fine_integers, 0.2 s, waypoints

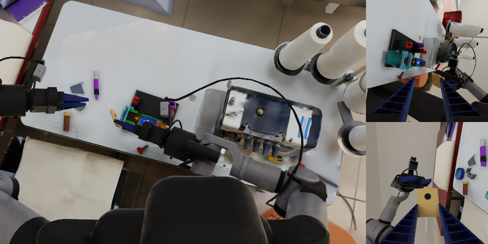R 319 191 223, 42 91 -4, 9 -8 -99, 39. L 378 298 234, 15 -88 -45, 6 -44 89, 48. Camera 145 -1 1159, 18 0 -98, 0 -100 0
31879,19091,22313,-16029,2575,-4235,3886,37832,29768,23362,20304,1537,1187,4847

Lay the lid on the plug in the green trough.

31818,19185,22065,-16440,2087,-4465,0,38532,30147,23267,20822,1499,1232,4967
